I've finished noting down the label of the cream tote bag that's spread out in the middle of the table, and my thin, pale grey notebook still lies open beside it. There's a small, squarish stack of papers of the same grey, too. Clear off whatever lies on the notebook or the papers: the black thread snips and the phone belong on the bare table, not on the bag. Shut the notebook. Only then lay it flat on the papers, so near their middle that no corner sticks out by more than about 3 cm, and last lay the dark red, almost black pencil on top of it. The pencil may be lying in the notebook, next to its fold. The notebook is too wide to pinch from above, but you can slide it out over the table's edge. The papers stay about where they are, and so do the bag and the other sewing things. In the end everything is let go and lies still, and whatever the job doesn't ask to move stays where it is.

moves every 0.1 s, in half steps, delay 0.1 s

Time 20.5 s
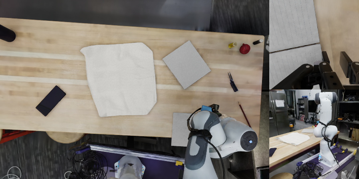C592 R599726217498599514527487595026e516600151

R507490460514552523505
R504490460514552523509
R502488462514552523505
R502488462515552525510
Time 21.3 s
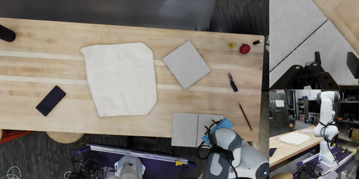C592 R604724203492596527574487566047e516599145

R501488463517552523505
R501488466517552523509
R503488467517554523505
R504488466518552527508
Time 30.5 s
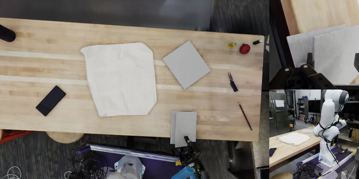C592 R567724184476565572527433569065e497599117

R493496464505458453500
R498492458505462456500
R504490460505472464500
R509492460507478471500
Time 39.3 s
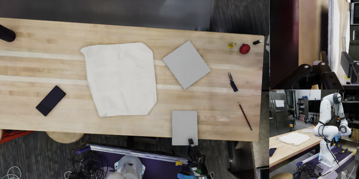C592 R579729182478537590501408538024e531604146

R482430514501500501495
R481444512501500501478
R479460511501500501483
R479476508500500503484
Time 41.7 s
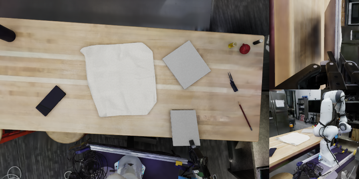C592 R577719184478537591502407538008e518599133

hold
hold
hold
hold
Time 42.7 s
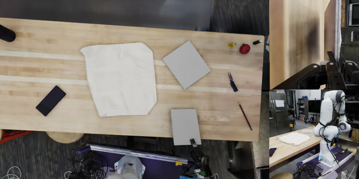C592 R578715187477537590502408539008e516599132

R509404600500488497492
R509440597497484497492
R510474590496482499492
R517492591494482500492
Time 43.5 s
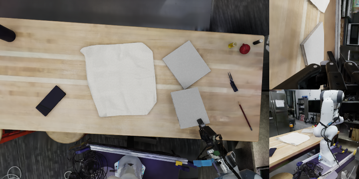C592 R580700216461539583492409540008e514599136

R532502593496482502492
R530502595496482502492
R530502595496482502492
R532502593496482504492
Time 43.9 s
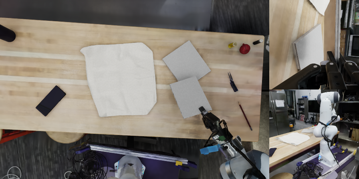C592 R582699230453542578487409540008e520601149

R532500593496482504492
R533500595497482503492
R533500595496482502492
R533500595496482502492
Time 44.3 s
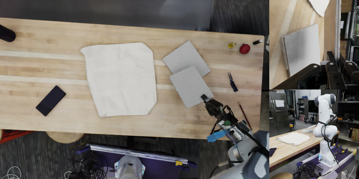C592 R584699243444543571482410540008e526606161

R533500597496482502492
R533500595497482503492
R533504595496480504492
R534510593496480504492
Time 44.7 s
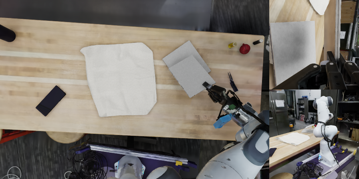C592 R586699258437545564477411540008e531613171

R537512587496480504492
R535510559497486503492
R532520542499494504492
R527526530
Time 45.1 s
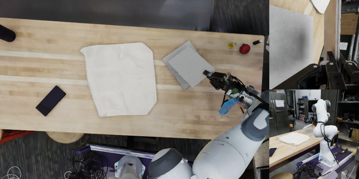C592 R587701270431547556472412539008e536622180

R521526524502502504492
R519514515503504506492
R518512510503504506492
R517510508503504506492
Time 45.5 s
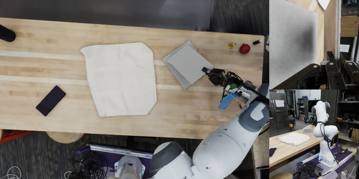C592 R588706274430547554472413539008e538627184

R517510505504504504492
R514512505504506504492
R514512505503506503492
R514512505503506503492
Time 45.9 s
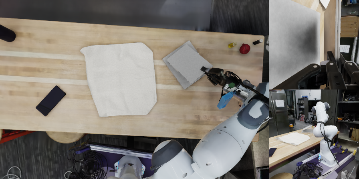C592 R587708275430547554472413540008e539628185

R516514506504506501492
R517510505504506501492
R520506505506506500492
R521502503506506500492
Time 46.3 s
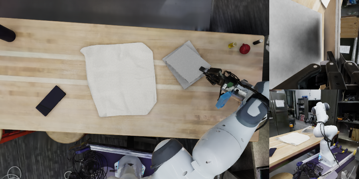C592 R586711275429546553473412540008e539629185

R521498503506506500492
R521498503506506500492
R521498503506506500492
R520498502506504500492
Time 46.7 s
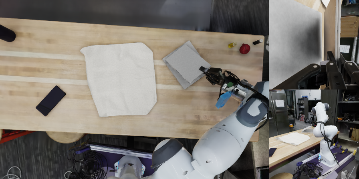C592 R587711275429546554474412540008e540630185

R513500501
R507500501
hold
hold
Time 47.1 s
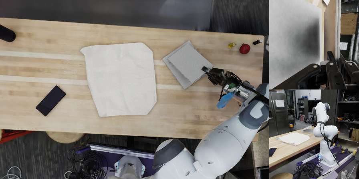C592 R589710275430545556474411539008e541630185

hold
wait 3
R501512501
R506522503
R507534498494502497520
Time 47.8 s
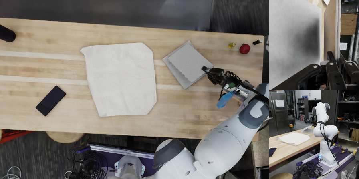C592 R589711276430545556474411538008e541630185

R508542494491500495520
R508548491485500489525
R506554487481498485516
R508558483475498483510
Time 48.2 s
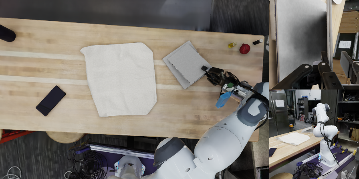C592 R591716276432547556473413541030e542632186

R507556477472496483500
R505542477477496487500
R511528473483498492500
R517518469486498495500
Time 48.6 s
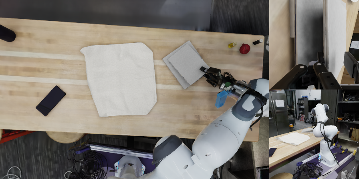C592 R592723275435555552468418547036e541633187

R521514465487498496500
R516510471489498498500
R513508471490498499500
R511506470490496499500
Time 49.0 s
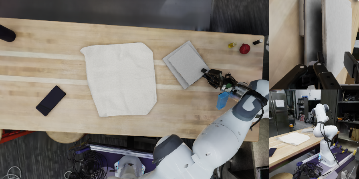C592 R594724272436557552467419549036e541634188

R513506468490496499500
R513504468490496499500
R511502467492496500500
R506502470492494500500
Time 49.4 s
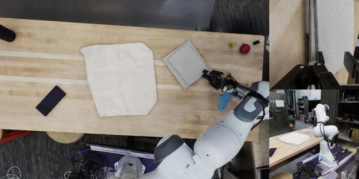C592 R597725271437558552467420549036e542634187

R503504473492494500500
R497504476492494500500
R496504478492494500500
R496504478492494500500
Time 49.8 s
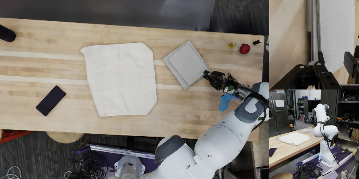C592 R598725270437558552467420550036e543634187

R496504478492494500500
R495502482493496502500
R497500489
R497500494
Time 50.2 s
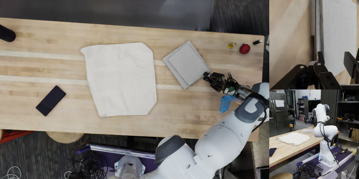C592 R598725268436559549466421551036e543634187

hold
hold
hold
hold
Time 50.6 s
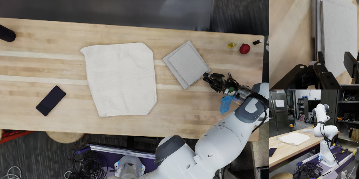C592 R597725267436559548466421551036e543634187

hold
hold
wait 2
R512466489501498499500
R523430480501496496500
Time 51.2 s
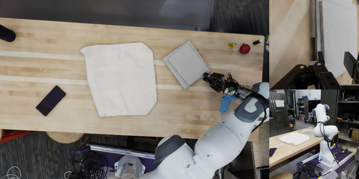C592 R597725267436560548466422552036e543634187

R541434464502484486500
R553446451502474477500
R564472442501466472500
R568492437504460469500
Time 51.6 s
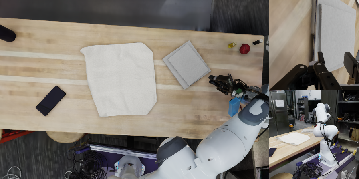C592 R603718262437565542456425550036e544633185

R573508434505456467500
R576518437505454467500
R579522437505454467500
R580520438504454466500
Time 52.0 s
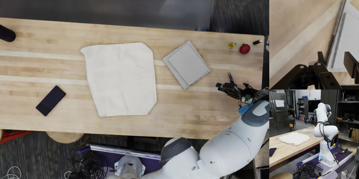C592 R613718252442576530436435540036e547635184

R580518438504452466500
R580516438504452466500
R580516438504452466500
R583516438505454464500
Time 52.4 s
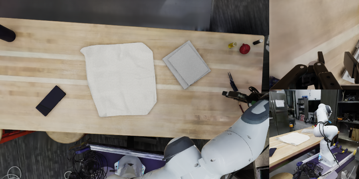C592 R623720242450585517419447525036e550638184

R586518441505454464500
R586518441507454463500
R586520441507454463500
R583520441505454464500
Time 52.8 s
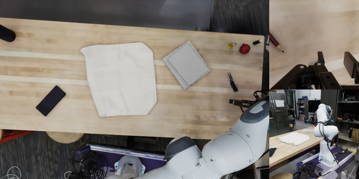C592 R635722233463593507408462506036e551639184

R579520439505454464505
R575522438504454466505
R549516455506464476500
R539514460506468478500
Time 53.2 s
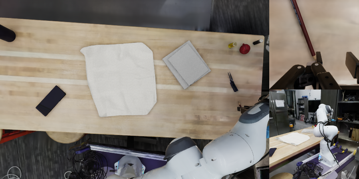C592 R648724224478598501403479487042e551639184

R535510461506468478500
R534506463506470478500
R517502472505476486500
R512500475506480487500
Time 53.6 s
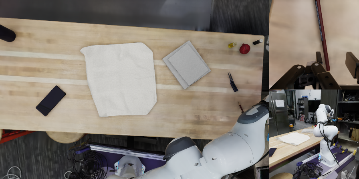C592 R655727218489599498404489474042e550638184

R509498478507480490500
R509500478507482490500
R506500481507482490500
R505500483507484490500
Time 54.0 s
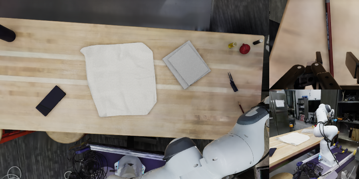C592 R658727215494600497406494467042e549637184

R502498486505484491500
R501498484507486493500
R501498484507486493500e489468482
R497498489505488494500
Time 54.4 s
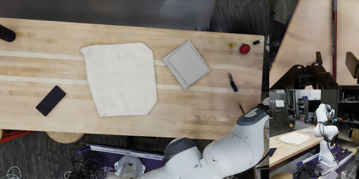C592 R661727213498600497407497463042e549637183

R493498493506490497500
R487498502508492500500
R487498505508492500500
R486498506508494500500
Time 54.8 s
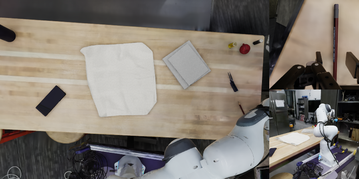C592 R662727211500600496408498461042e549636183

R487498505508494500500
R487498502508494500500
R489498498507496501500
R494500495
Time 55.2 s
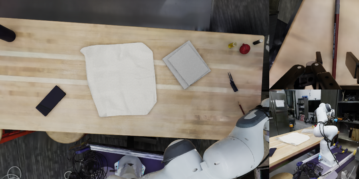C592 R661727212501600499409500459042e548634182

R497500494
R503502497
R504504498
R504504501
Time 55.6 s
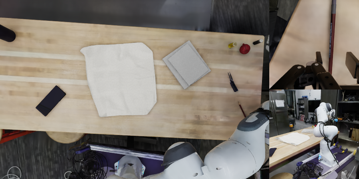C592 R660727212500600501409500458042e547632181

R504502501
R504502501
R506502500
R506502500
R506502500
R506502500
R506502500
R506502500
R506502500
R506502500
R506502500
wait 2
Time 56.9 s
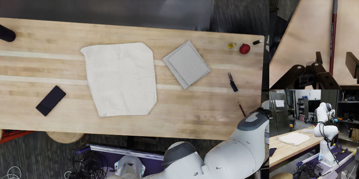C592 R660727212500600500409501458042e547632181

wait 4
R496504499
R494510500
R494514500
R494518500499498501500
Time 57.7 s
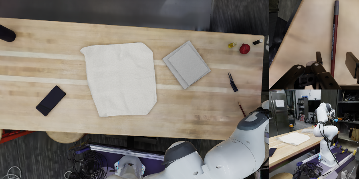C592 R661728212501600500409500458042e548633181

R494520500
R493518502
R494520503501496499500
R496520504
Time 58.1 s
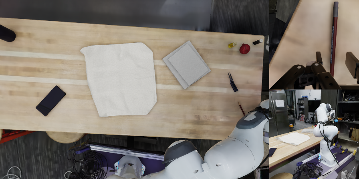C592 R660730211500600499409499458042e548634182

R493518505503494500500
R492518506503494500500
R490518508503494500500
R490518508504496498500
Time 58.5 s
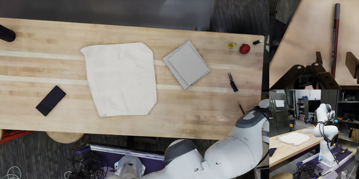C592 R661732210500600498409499458042e549635182

R490518508506496500500
R489518509506496500500
R489518509504496501500
R489520509506496500500
